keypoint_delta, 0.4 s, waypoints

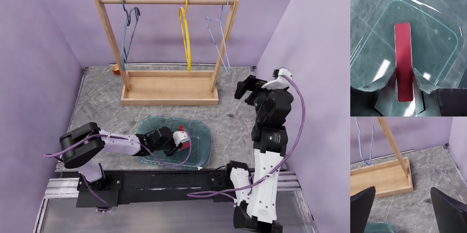R 286 547 456, 8 11 99, 97 22 -10, 87. L 15 902 354, 70 65 29, 39 -1 -92, 26. Camera 940, 0 86 51, 100 -1 0

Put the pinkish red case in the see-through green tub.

R500500500 L509507502499484538518483489
